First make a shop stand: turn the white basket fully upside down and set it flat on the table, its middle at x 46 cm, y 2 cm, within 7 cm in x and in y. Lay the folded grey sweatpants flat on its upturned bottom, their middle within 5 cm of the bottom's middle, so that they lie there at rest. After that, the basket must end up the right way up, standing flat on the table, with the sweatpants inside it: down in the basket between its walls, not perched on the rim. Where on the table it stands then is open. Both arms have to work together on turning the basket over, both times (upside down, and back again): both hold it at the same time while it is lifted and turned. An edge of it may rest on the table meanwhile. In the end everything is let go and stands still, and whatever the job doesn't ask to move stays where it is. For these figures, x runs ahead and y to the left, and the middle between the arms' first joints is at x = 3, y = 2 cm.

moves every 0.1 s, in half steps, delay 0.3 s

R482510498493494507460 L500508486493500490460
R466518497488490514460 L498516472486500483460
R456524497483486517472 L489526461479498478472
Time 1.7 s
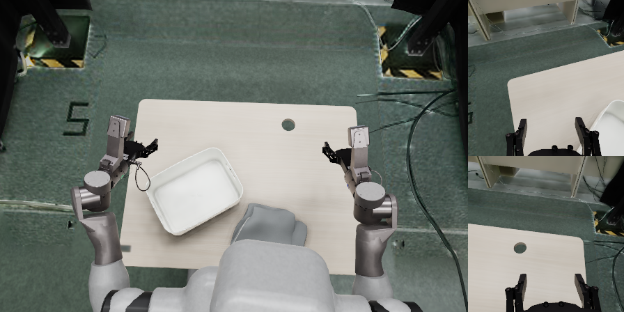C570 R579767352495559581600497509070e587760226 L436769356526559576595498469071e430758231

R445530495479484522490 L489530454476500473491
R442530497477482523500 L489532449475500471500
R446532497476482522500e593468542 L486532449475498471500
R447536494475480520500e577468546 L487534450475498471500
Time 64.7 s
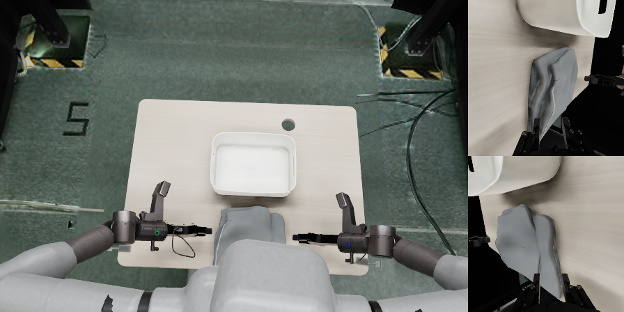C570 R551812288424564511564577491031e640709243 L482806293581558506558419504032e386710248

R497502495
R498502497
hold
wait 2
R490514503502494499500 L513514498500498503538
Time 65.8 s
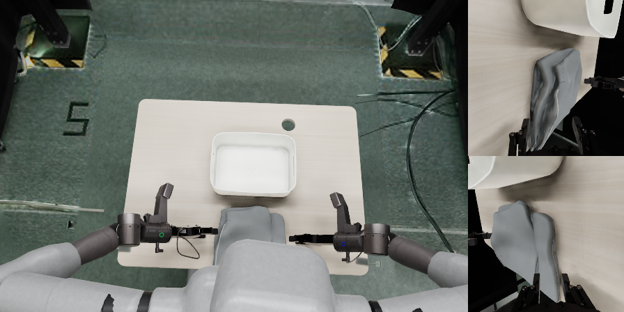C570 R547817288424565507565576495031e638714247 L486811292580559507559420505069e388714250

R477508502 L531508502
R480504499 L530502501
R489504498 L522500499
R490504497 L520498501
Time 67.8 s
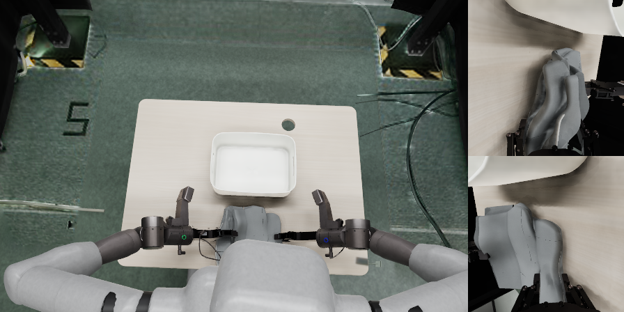C570 R538820290424565505564576497031e634721252 L499815292580560507559420506070e393724253

R499504496
R499504496
R499504496
R499504496
R499504496497498500469 L500500500501500502460
R499504496497498500469 L500500500501500502460
R496498498500500500482 L498502501500500500460
R497496502501500502491 L497502500500500500460
R497496502500500503491 L497502500501500502460
R497498502500500503491 L499502498501500502460
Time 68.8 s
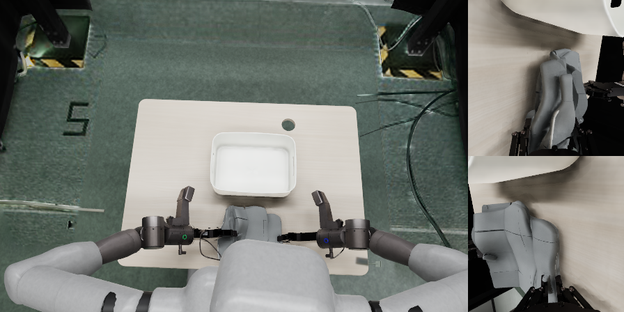C570 R538821289425566504565576497010e634721252 L499815292580559507559420506056e393724253

R497498502
R497498502
R498488501 L499494498
R498480501 L498486497
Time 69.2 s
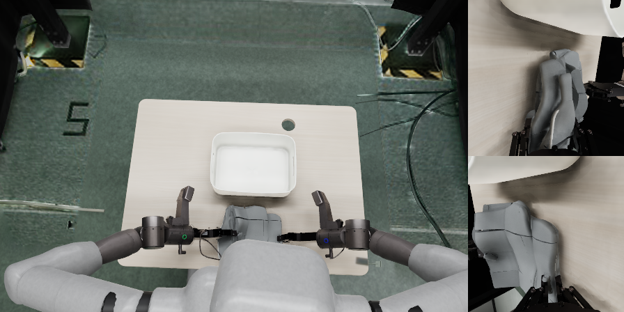C570 R538821289424565504565576497010e634721252 L499815292580559508559420505056e393724253

R497460502 L499464498500500500460
R501448502 L497448500500500500460
R506466505 L500462503500500500460
R506490505 L498488501500500500460
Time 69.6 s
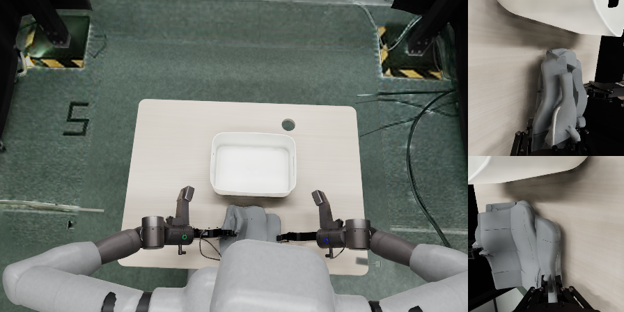C570 R537817289423564504564577496010e635719251 L499812291580560508560420506048e392723253

R507502503
R507502503
R507502503
R507502503
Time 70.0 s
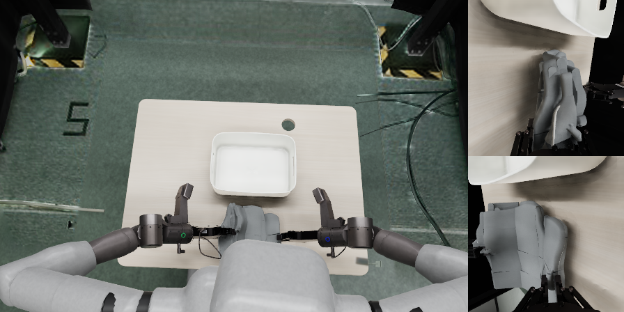C570 R537813289423564504564577497010e636717250 L499807292580560508559420506047e390720252

R505502504
R504502502
R502502503
hold
